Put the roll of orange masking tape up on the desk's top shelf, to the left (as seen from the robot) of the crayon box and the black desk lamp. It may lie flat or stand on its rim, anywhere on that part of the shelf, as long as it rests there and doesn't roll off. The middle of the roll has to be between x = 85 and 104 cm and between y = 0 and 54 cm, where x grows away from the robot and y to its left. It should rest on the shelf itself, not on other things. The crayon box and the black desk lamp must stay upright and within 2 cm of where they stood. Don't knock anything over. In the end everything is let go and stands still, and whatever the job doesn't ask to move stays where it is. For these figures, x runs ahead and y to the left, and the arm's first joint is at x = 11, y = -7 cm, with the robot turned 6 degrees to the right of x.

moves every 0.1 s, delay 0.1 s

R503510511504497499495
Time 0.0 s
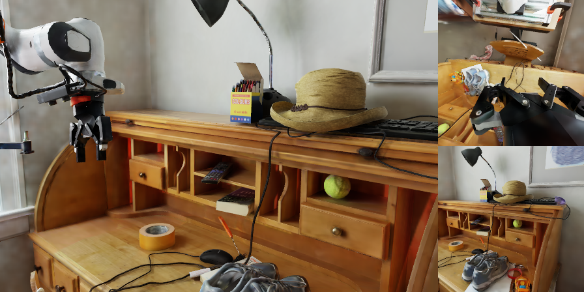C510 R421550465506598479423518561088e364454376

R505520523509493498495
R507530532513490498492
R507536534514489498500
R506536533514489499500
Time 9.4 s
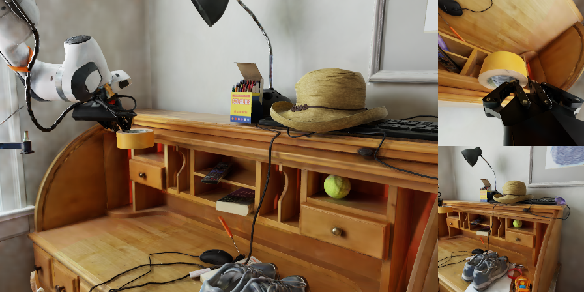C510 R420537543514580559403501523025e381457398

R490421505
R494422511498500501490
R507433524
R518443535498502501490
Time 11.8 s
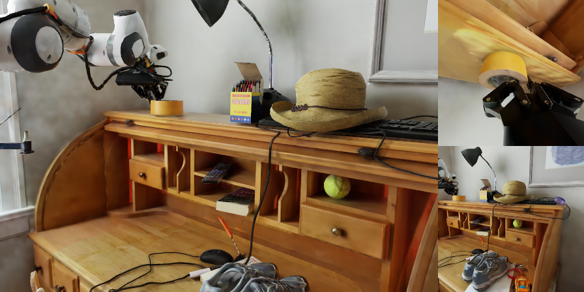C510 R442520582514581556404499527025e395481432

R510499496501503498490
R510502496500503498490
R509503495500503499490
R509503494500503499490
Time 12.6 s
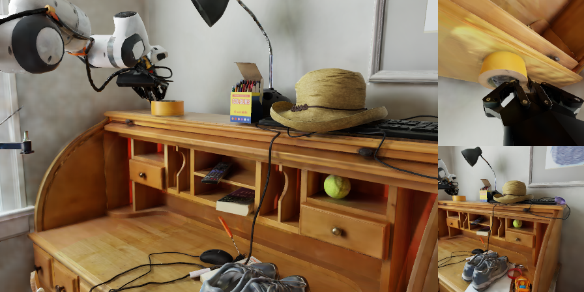C510 R442520583515581557404499527025e395481433

R508503493499503499490
R508502493499503499490
R506502493
R505502494
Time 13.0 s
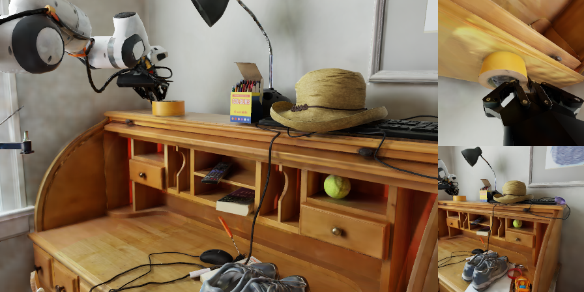C510 R443520583517580557404500529025e396481433

R503501494
R502501494
R501501495
R500501495
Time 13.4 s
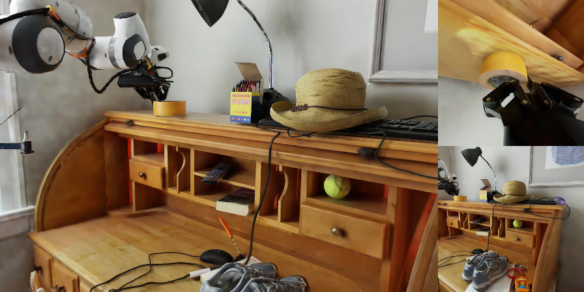C510 R444520582517580557404500530025e396481432

R499501496
R499501496
R499501498499500500532
R500500500499500500532
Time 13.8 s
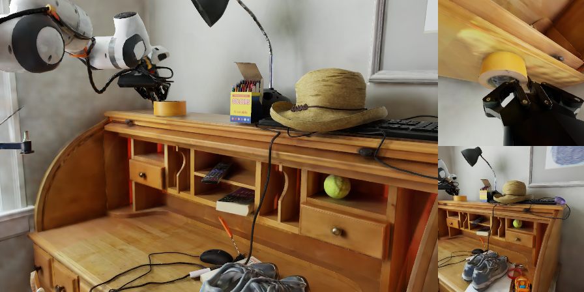C510 R445520582518580557405500530025e396481432

R499493498499500500536
R496483498500500501528
R489462490500499501536
R484445481500499501527
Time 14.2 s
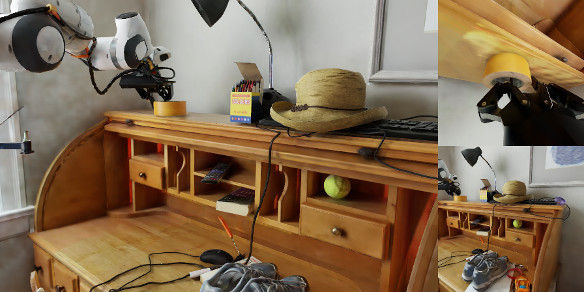C510 R447520580519581556405501531062e396479430

R480435471500499501526
R477433463499499501517
R479453470499499502507
R482474480
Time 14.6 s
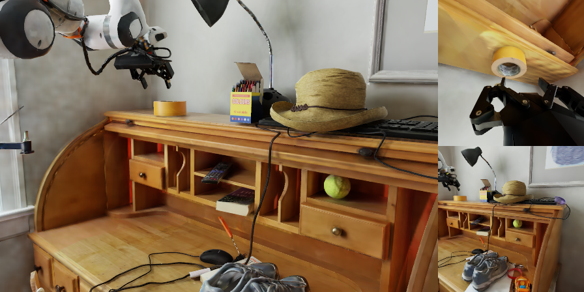C510 R444501572520580557405502531088e394474425

R486491491499498503500
R488500499499498503500
R489501502500498503500
R490497503
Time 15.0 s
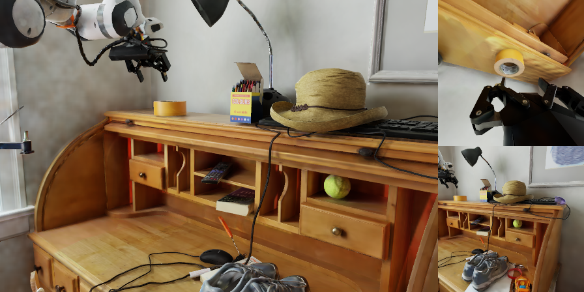C510 R442500569519581556405502530088e392470421

R493495503
R496494502
R499495501
R500495501
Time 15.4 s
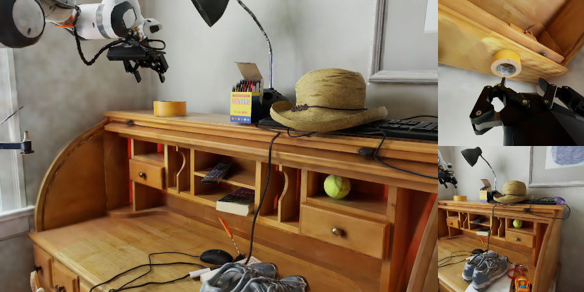C510 R441500570517581556405499530088e392470421

R501497501
R501498501
R502499501
R502500501
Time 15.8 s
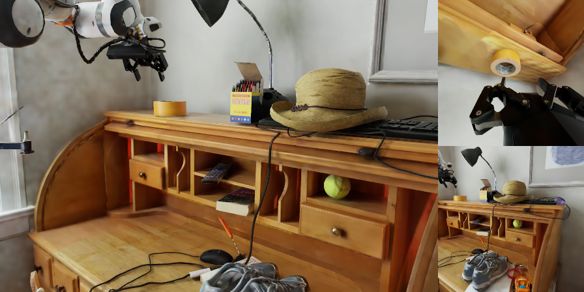C510 R440499570517581557404499529088e392470421

R502501501
R502501501
R502501502
R501501502
R501501502
R501501502
R501501502
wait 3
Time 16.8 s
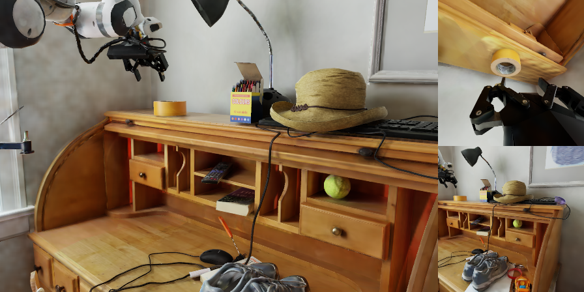C510 R441499570517581556404499529088e392470422

hold
hold
hold
hold
